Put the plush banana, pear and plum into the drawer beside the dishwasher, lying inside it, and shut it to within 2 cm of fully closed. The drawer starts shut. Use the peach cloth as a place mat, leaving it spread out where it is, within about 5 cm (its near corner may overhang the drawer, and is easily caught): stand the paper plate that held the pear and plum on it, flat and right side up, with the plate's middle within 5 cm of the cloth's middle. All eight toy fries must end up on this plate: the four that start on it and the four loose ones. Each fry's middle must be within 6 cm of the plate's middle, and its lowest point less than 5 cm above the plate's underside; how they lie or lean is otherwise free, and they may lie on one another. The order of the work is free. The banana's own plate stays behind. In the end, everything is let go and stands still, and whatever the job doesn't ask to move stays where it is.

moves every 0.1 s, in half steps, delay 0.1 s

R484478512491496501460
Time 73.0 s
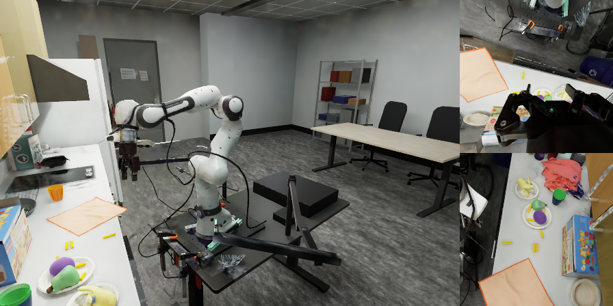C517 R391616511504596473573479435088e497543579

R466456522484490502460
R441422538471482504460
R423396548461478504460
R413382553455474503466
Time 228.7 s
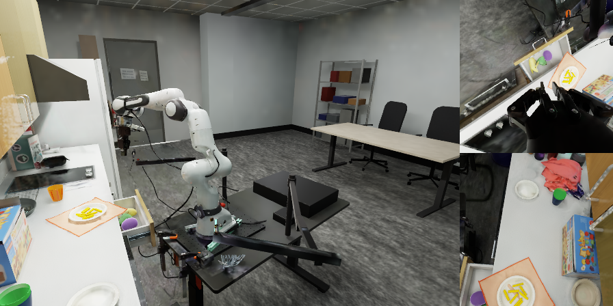C517 R339621626498595468500468405026e442548586

R499476481500500493500
R500480483500500493500
R499486488
R498492494
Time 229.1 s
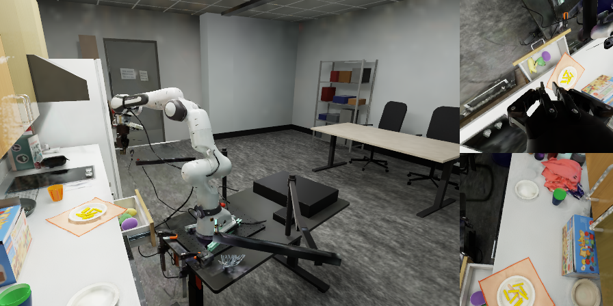C517 R338619624500595468500468405026e441548585

hold
hold
hold
hold
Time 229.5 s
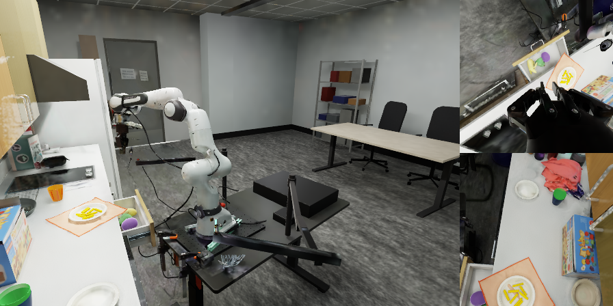C517 R338618623501595468499468405026e441548585

hold
hold
hold
hold
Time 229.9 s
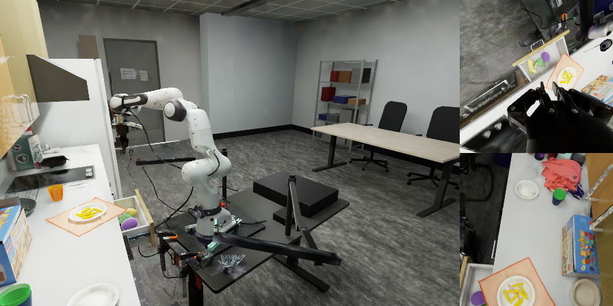C517 R338618624501595468499468405026e441548585

hold
R513526501497500510474
R522554504493500517474
R535578504487498527476
R547590503485498531486
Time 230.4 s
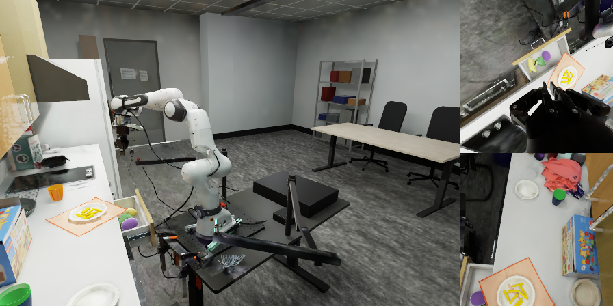C517 R338624625497594466502466406006e442548585

R556592502486500532495
R549568497492502526500
R549566492493502527500
R547566491494500529500e548474481
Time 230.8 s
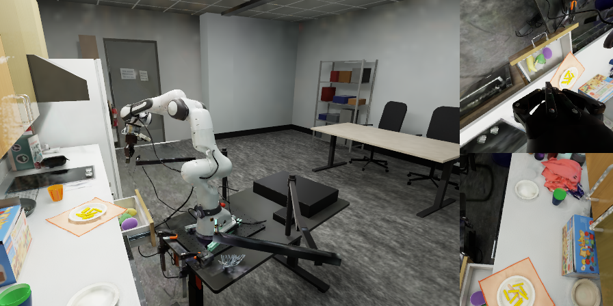C517 R343635627487590459507459409000e447547586

R550576491491500531500e545478487
R545564494493502525500
R545570497493502525500
R540572498493502527500
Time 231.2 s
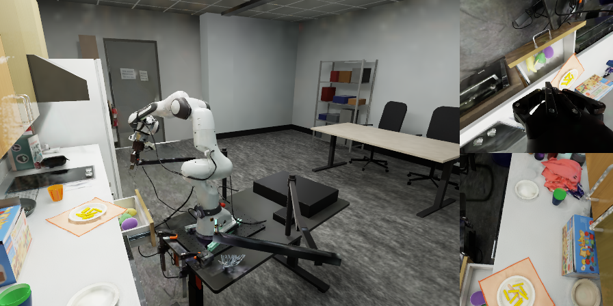C517 R348645627477585453513455411000e451546587

R542582497491502531500
R536568499494504526500
R536574501493504527500
R531578502492502530500
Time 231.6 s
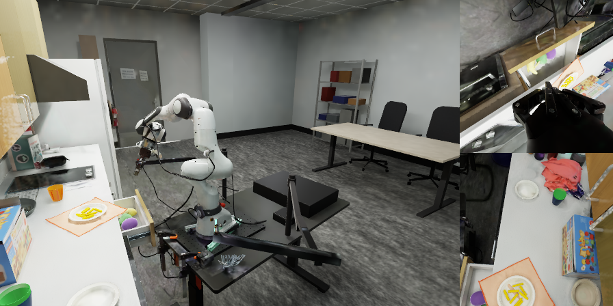C517 R353656627467580449519453414000e453546590

R534586503491502531500
R530572503494504526500
R528576505493504527500
R528578505494504529500
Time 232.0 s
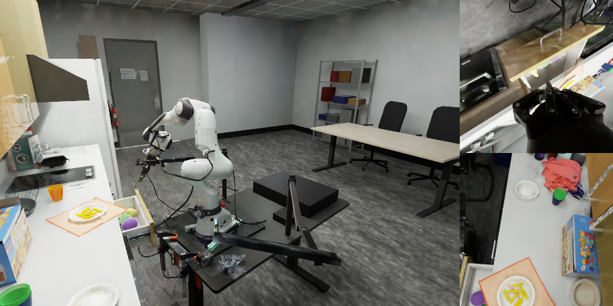C517 R358668628458572445527452417000e456551597

R530586503493504532500
R525572504494504526500
R522576504494504526500
R519580506498504528500
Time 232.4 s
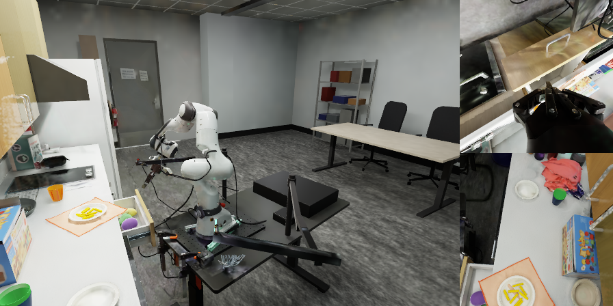C517 R362678628451565441533452419000e458556604

R515570507499504526500
R512564506500504524500
R507556507501504522500
R504548509502506520500
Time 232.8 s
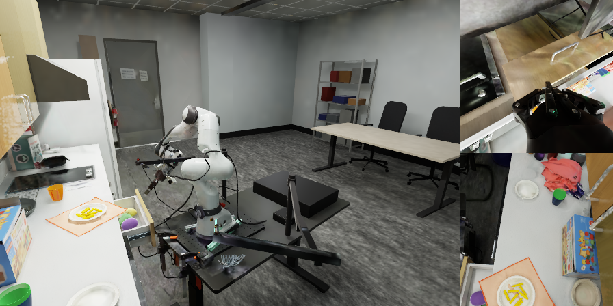C517 R365690628445558439540454420000e461564613

R503544510501506519500
R500542510503506518500
R499542508503506518500
R491540504503506515500
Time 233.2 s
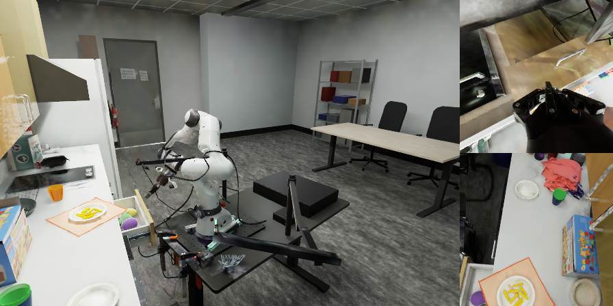C517 R365695628442554439543457421000e463569617

R486536501502506513500
R479528495503506510500e510532520
R473520493503506508500e506526515
R467514489502506506500
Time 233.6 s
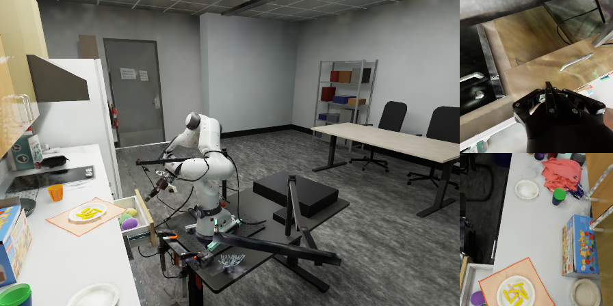C517 R363700627440551439545459421000e463575620

R466508487504506505500
R467506489502506503500
R467506489504506502500
R466504487504506502500
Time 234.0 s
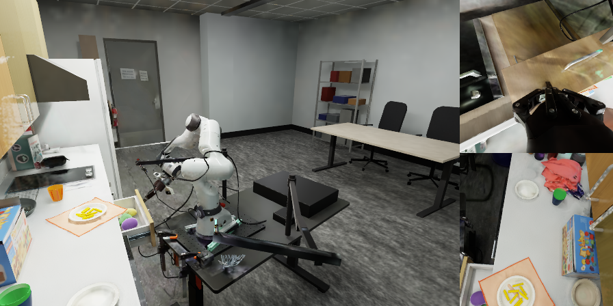C517 R358702625439550439546460421000e462578622

R460504482503506500500
R448502476501506502500
R440502472501508502500
R427502464500508500500
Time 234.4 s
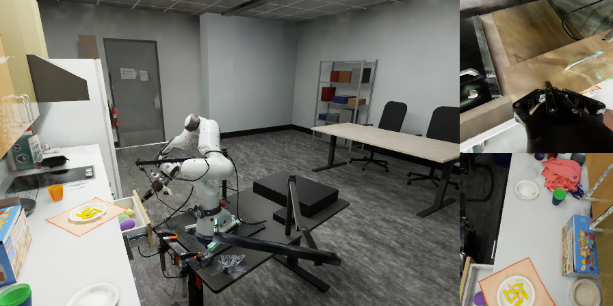C517 R355702623439551439547461421000e460578622

R415502458500508500500
R407502453500508500500
R402502450500508500500
R399502449500508500500
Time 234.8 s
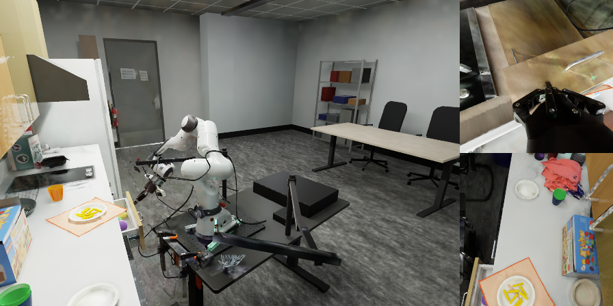C517 R343702616439551440546461420000e454580621

R403502451500508500500
R428502465500506500500
R439502470500506500500
R448502476498508501500
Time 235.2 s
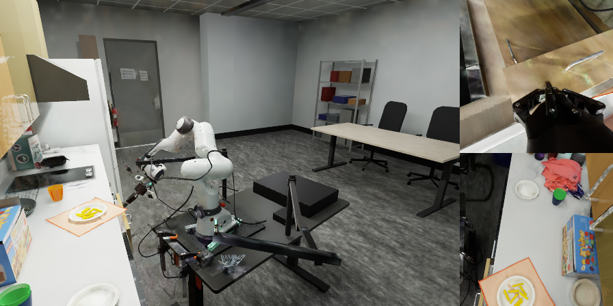C517 R332702610439552440547461420000e448583621

R453502479498508501500
R464502484498508501500
R466502487499508498500
R469502488499508498500
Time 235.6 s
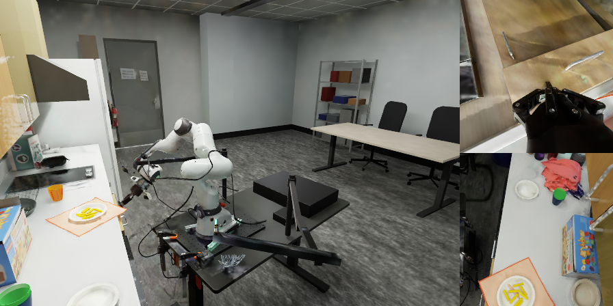C517 R327702607439551439547461421000e444585620

R470502489502508499500
R474502492502508499500
R474502492500508500500
R474502492500508500500
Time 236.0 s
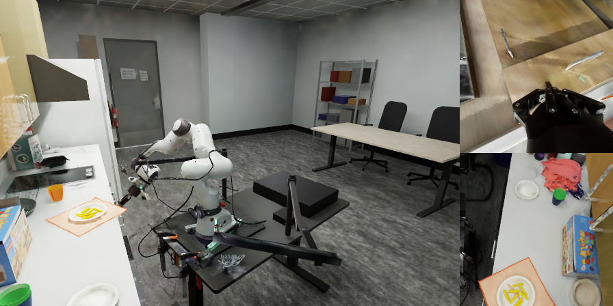C517 R323702606439551439547461421000e442585620

R474502492500508500500
R473502490500508500500
R477502492500508500500
R482500496502508499500
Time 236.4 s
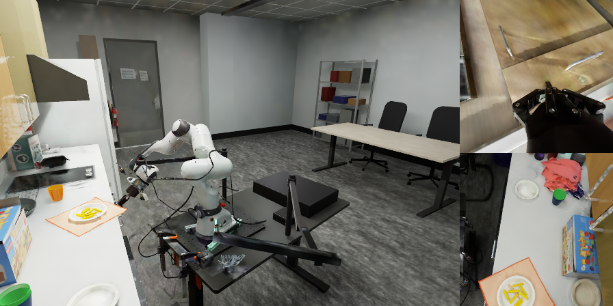C517 R321702604439551439547461421000e441586619

R488500497502508499500
R490500500502508499500
R492500499500508500500
R493500500500508500500
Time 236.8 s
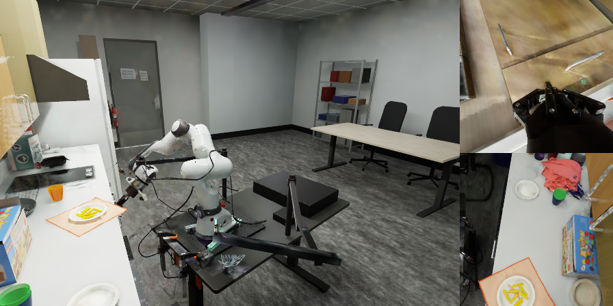C517 R321702604439551439546461420000e440587619

R493500497
R498500497
hold
hold
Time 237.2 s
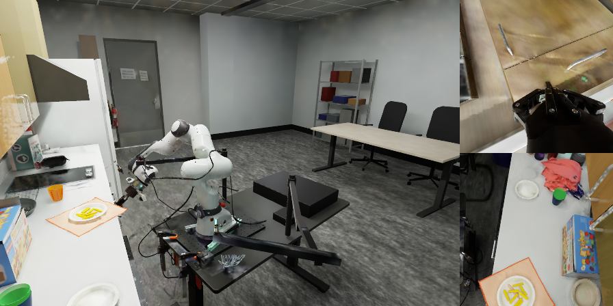C517 R319702604437551441543460419000e440587619

R504498499
R504498499
R504498499
R504498499
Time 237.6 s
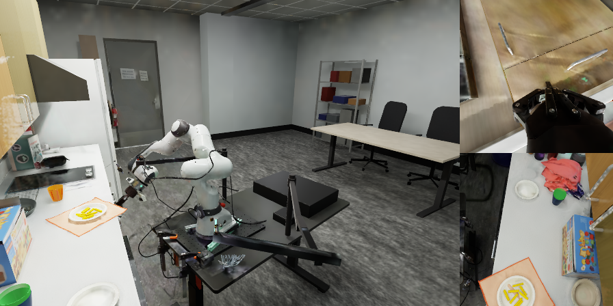C517 R319702604437551442543461419000e440587619

R504498499
R504498499
R518488512500498500540
R532476524500498500540
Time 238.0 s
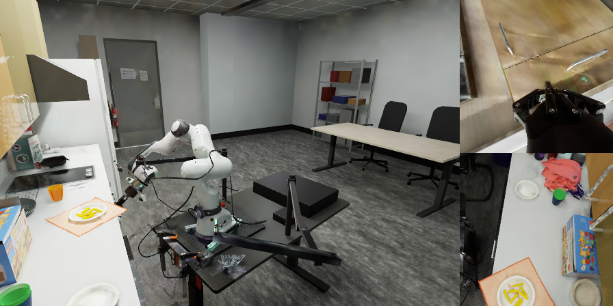C517 R319702604437551442544461419001e440586619

R552460541500498500540
R571444557500498500540
R573444556499498498540
R570450546500496497540
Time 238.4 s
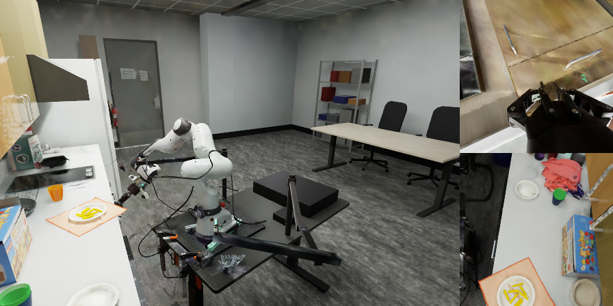C517 R323698610436551442543461418032e444584619

R552466524500496497540
R536482506501494494535
R524492495499494496527
R518496494499494496518
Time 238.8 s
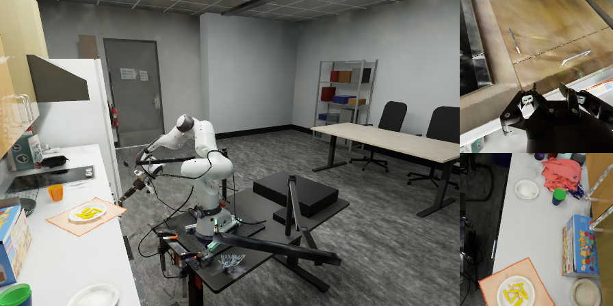C517 R328693615435550443543462418066e449579619

R518498497499496496510
R516496501
R517496503
R515498504
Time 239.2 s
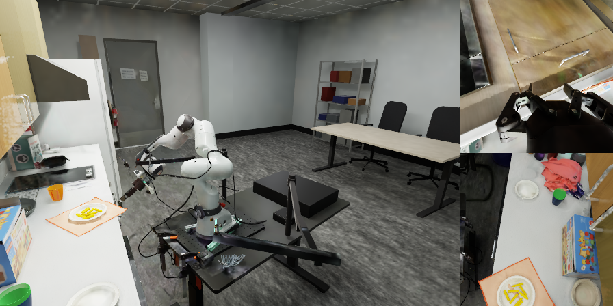C517 R329693614436551442544462419081e449578619

R512500503
R507502503
hold
hold
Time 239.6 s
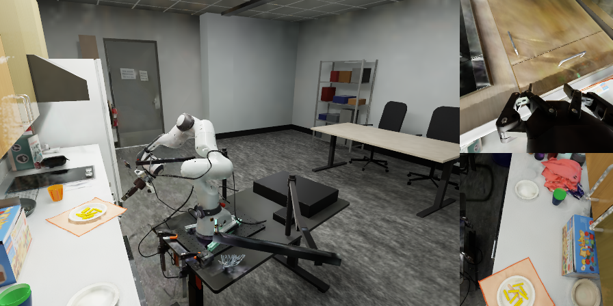C517 R331693614437552442544461419081e449577618

hold
hold
hold
hold
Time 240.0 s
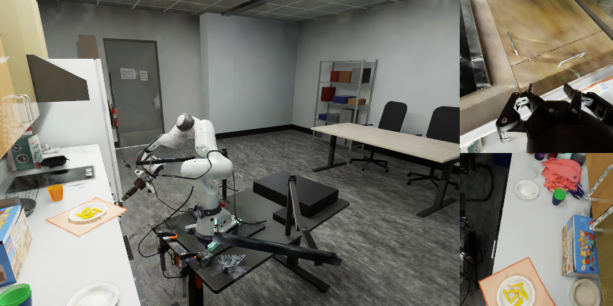C517 R331693614438552441543461419081e449577618

hold
hold
hold
hold
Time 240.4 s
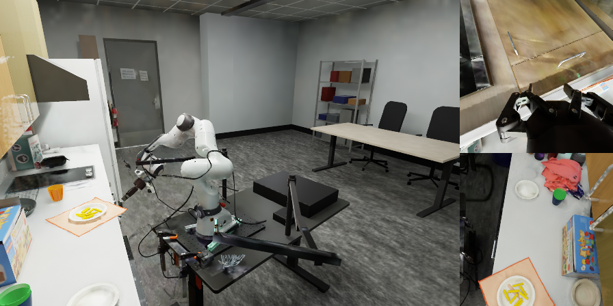C517 R331693614438552441543461419081e449577618

hold
hold
hold
hold
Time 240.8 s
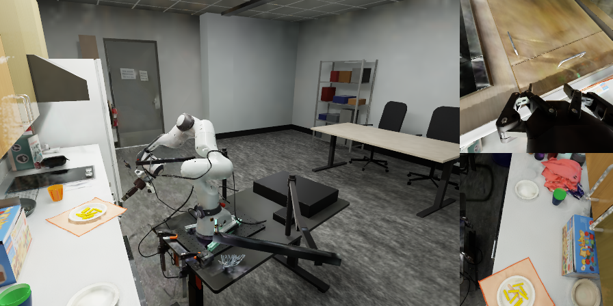C517 R331693614438552441543461419081e449577618

done
